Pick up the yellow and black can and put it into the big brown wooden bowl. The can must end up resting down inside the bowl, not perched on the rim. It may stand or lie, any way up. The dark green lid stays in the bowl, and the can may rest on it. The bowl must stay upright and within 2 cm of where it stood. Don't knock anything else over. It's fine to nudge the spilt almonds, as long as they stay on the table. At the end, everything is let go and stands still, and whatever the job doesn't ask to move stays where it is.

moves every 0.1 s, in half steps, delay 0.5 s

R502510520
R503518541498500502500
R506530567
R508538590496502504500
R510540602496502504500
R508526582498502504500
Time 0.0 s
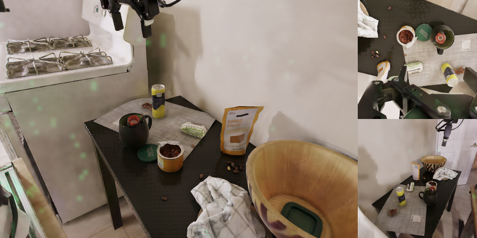C532 R476526377508599515421497561088e384457284

R510524584497504506500
R510524588497504506500
R511526598497504506500
R508520582499504506500
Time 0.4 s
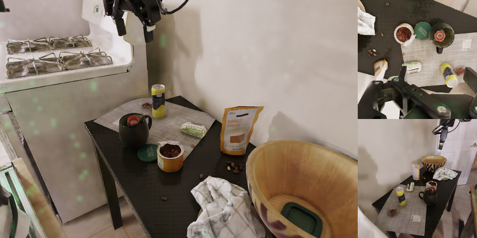C532 R476531385508599512420499560088e389455289

R508524586499504506500
R510528590499504506500
R510530600497504506500
R506524581
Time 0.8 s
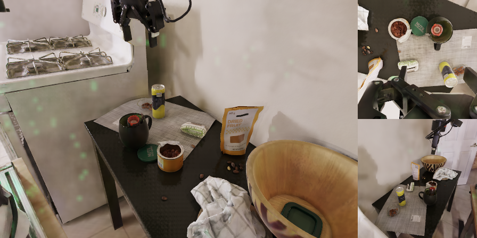C532 R477536395507599510420500560088e396452297

R510526586
R512528588498504504500
R513532598
R511524580
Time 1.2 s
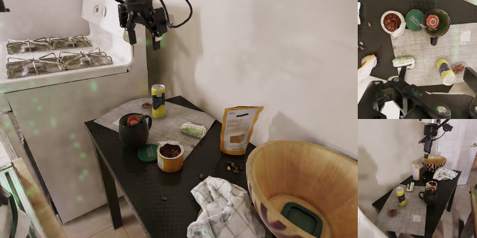C532 R478541406506600508420500560088e403450306

R512530582496502502500
R516534583
R517538591494502501500
R517530575
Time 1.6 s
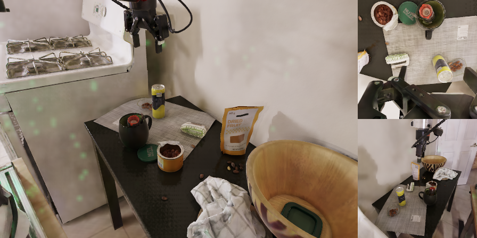C532 R479545416504600507420499560088e409451315

R517538575494504499500
R519542577494504499500
R518548585494504499500
R516538568
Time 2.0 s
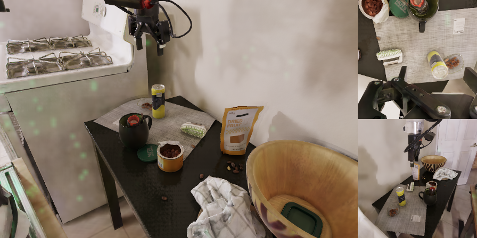C532 R479550427502600506420498560088e416452324

R516548568496502500500
R516556566494502499500
R516560568
R515550558
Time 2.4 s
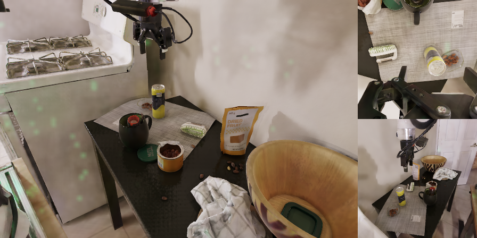C532 R480556436501600504420498560088e422456333

R514550548
R514544536
R513540528
R509534523498504498500
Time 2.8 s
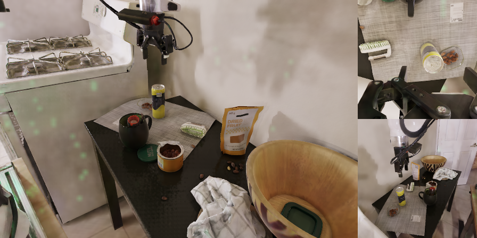C532 R481564444499600501420499560088e428460341

R508528521
R508522519
R510520517
R510518515
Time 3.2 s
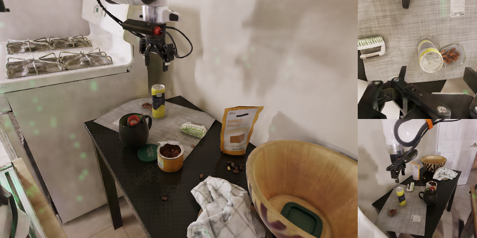C532 R482572449499600501420499560088e431464347

R508518515
R508518515
R509512513
R509506511
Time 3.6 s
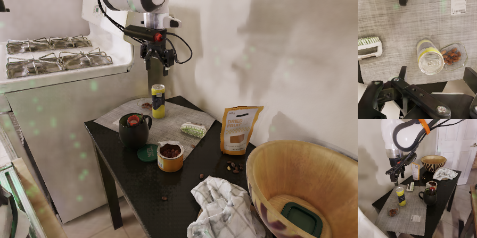C532 R482576450498600500420498560088e433466349

R509502511
R509500509
R507500509
R504500504
